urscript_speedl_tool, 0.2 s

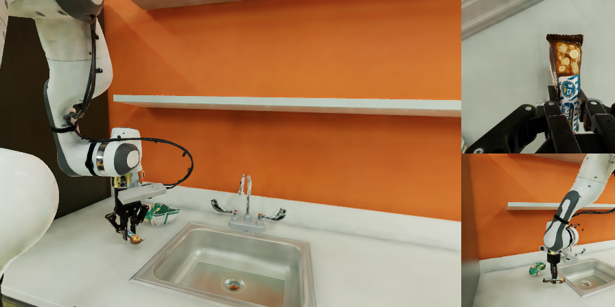R -317 388 683, 0 100 0, -63 0 -78, 22. Camera 550, 1 16 99, 100 -4 0

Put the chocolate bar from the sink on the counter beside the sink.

speedl(in_tool([-0.022, 0.010, 0.022, 0.00, 0.00, 0.00]), a=5)
rq_move(255)
